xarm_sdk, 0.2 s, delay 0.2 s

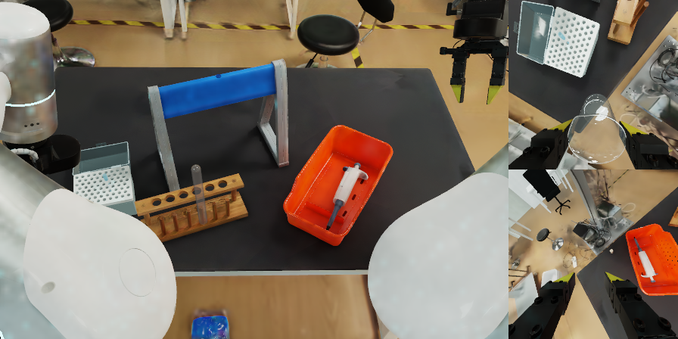R 655 -413 323, -61 1 -79, 53 74 -41, 46. L 526 414 173, -16 21 -96, -83 -56 1, 61. Camera 58 23 856, 63 -3 -78, -3 -100 2
right.set_servo_cartesian([655.2, -412.7, 322.9, -152.9, -27.2, 131.1])
right.set_gripper_position(434)
left.set_servo_cartesian([526.3, 414.4, 172.9, 179.4, 15.3, -56.1])
left.set_gripper_position(575)

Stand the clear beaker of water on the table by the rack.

right.set_servo_cartesian([655.3, -412.7, 322.8, -152.9, -27.2, 131.0])
right.set_gripper_position(437)
left.set_servo_cartesian([532.7, 383.7, 195.5, 180.1, 14.9, -61.6])
left.set_gripper_position(193)
